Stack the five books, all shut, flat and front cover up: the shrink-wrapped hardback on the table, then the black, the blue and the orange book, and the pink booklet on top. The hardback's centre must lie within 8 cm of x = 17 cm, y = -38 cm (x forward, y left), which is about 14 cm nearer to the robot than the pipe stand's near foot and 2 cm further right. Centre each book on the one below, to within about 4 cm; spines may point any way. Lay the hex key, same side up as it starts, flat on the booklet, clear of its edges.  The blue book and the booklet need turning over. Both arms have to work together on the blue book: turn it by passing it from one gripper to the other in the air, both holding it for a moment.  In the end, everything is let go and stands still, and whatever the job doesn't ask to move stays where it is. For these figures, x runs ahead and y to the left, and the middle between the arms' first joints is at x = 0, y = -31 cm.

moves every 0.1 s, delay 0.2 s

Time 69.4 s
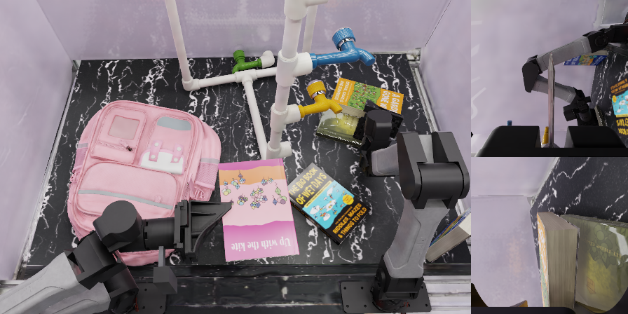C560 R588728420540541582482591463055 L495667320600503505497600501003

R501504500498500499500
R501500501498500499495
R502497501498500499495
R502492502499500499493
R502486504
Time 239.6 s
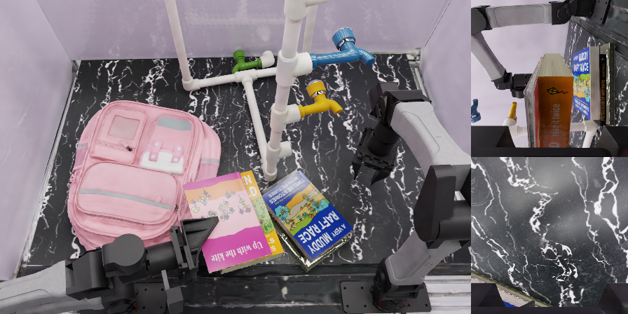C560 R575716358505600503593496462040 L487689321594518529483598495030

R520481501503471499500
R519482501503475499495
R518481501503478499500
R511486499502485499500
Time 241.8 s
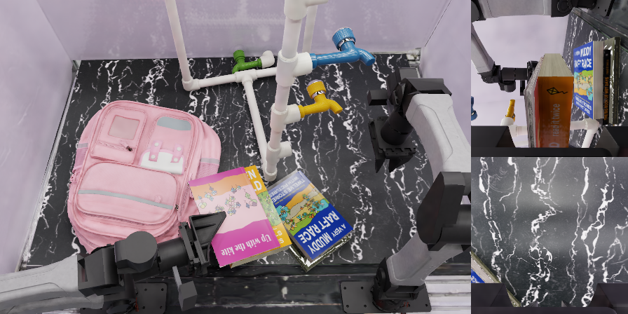C560 R584707360505599511600495500029 L494688324591520535481598494030

L534468515502488486490
L534474513501489487490
L535485510500489489490
L534493508500489490490
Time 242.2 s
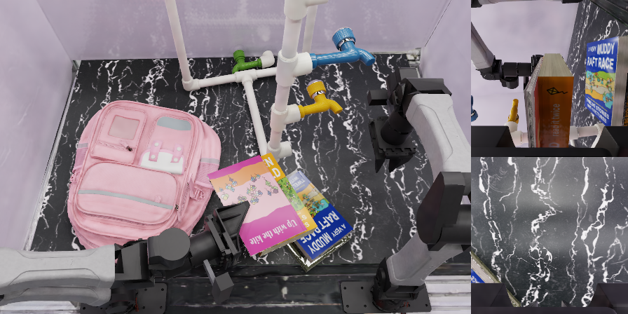C560 R584707360505599511600495500029 L507685329588517544484598494030

L534497506500490490490
L531505504500491491490
L528510502500492491490
L527512501500493491490
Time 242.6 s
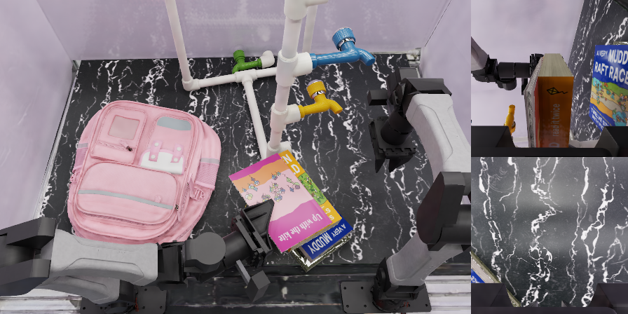C560 R584707360505599511600495500029 L518690330585516550486599494030

L519518499500495492490
L510523499500496493490
L504528498499498494490
L500520498499498495490
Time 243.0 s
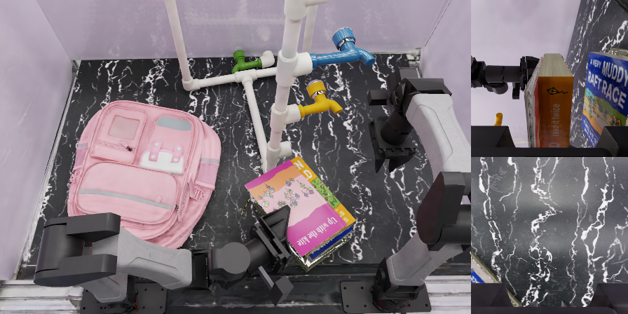C560 R584707360505599511600495500029 L526699330583514554488599494030

L495525497499499499490
L493529496499499502490
L493531497500499503490
L493533497499499505490
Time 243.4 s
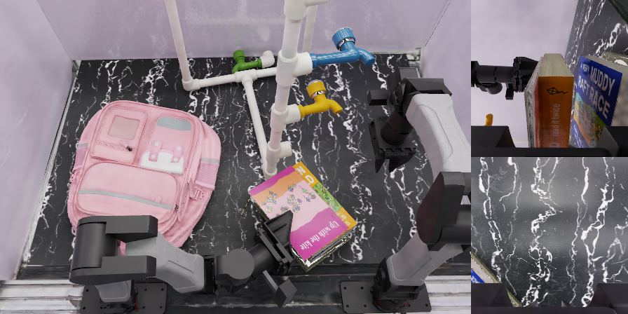C560 R584707360505599511600495500029 L527705330583511555491599493030

L492527498499499504490
L493520498
L493517497500499501514
L492517497
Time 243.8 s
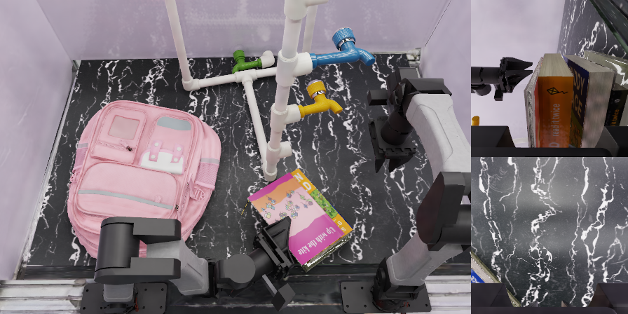C560 R584707360505599511600495500029 L527713330583514555487599493030

L490519496500499502527
L489524496499500504513
L490529496499500508512
L491531496499500511500
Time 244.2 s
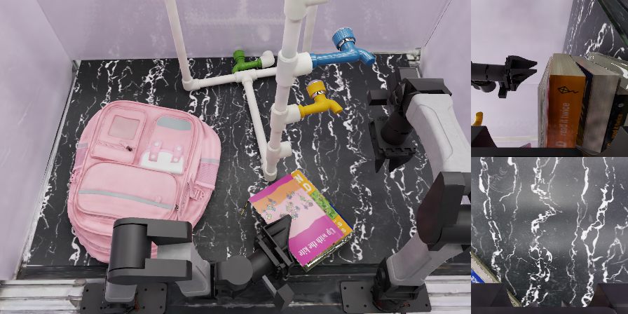C560 R584707360505599511600495500029 L527712330583508555495600494060

L491533497499500513508
L490538497498500515505
L479544492495499522500
L469551486492499530500
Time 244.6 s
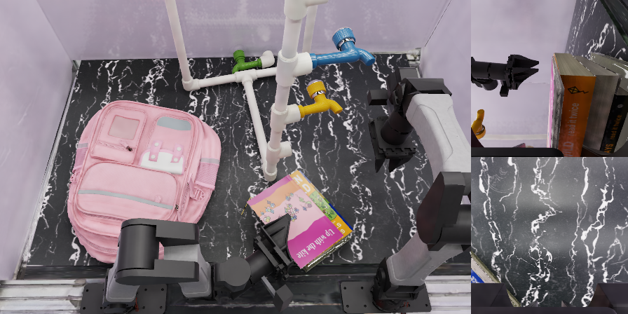C560 R584707360505599511600495500029 L527712330583506556497600494066

L462553483488500536500
L459551483487500539500
L457548486486498540500
L452554487486498543500
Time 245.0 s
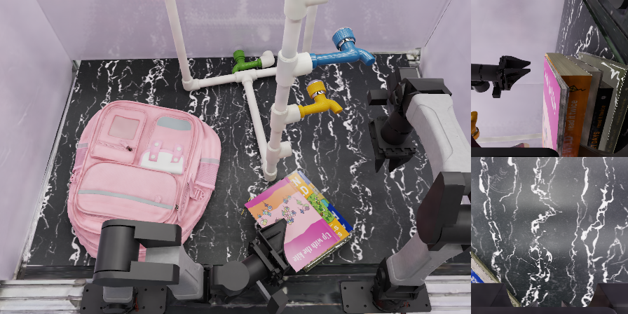C560 R584707360505599511600495500029 L523713326582519554486598487066

L446549482486498543500
L440545478486498544500
L445547482489498539500
L445546485491498538500
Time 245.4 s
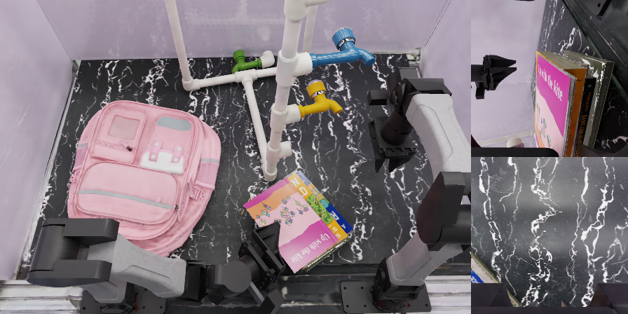C560 R584707360505599511600495500029 L517712322578538550471592476066

L445543484490499538486
L445535480487501538486
L453529482485502538483
L459529486484502539493
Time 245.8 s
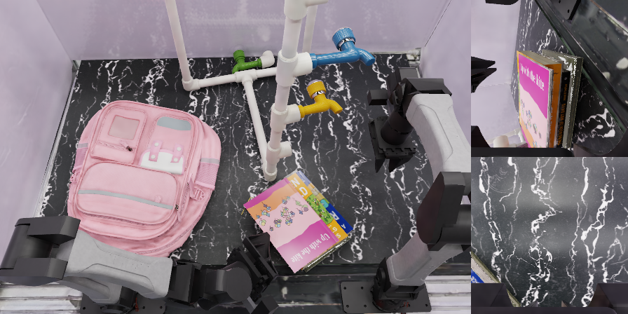C560 R584707360505599511600495500029 L511713317571555544456584467046

L460535491483502542480
L458540494483502545494
L458544497483502547482
L459544496482502547500
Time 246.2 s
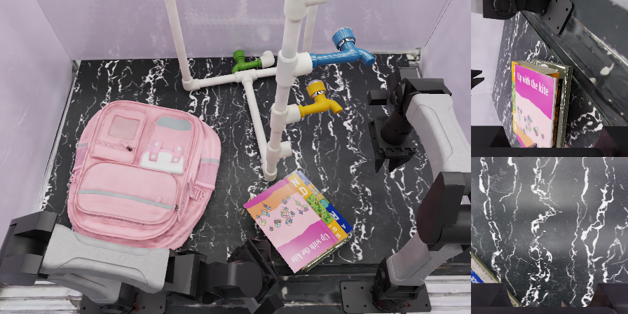C560 R584707360505599511600495500029 L513709314563570533444571458017

L462542497482502545486
L462539497483502542500
L459535494487502537500
L459532493490502531505
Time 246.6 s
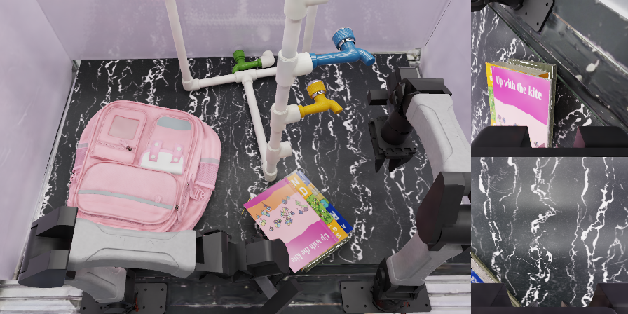C560 R584707360505599511600495500029 L516713317545587521429549449001

L459529493493501527500
L463526496494500524500
L467524498496499522505
L469523499496499521500
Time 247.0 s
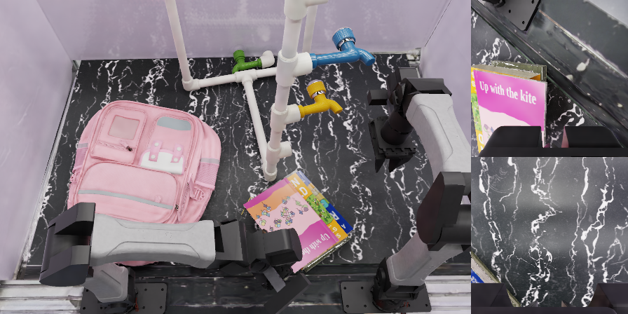C560 R584707360505599511600495500029 L516715317538591516425540448002

L468523498496499521500
L465524497496499521500
L463524495496499521500
L462524494497500521500
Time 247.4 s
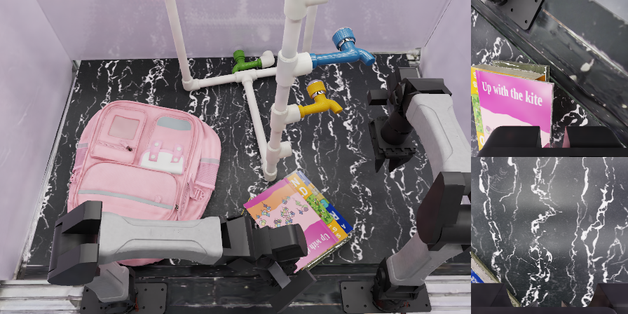C560 R584707360505599511600495500029 L517715318537592515425539447002

L463524494497500521500
L463524494497500520500
L465521495497500519500
L468516495497500516500
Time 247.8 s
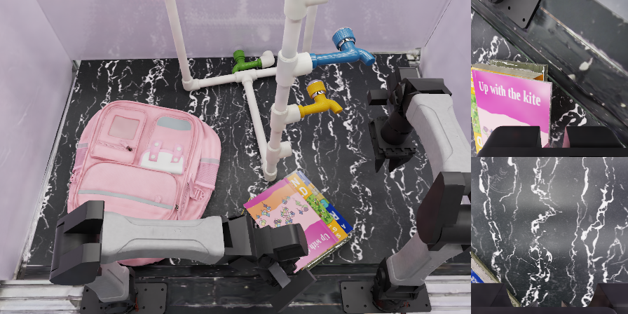C560 R584707360505599511600495500029 L516717318533593515423536447002

L472512496498500513500
L477509497499499511500
L482507498499499508500
L488505499499499506500
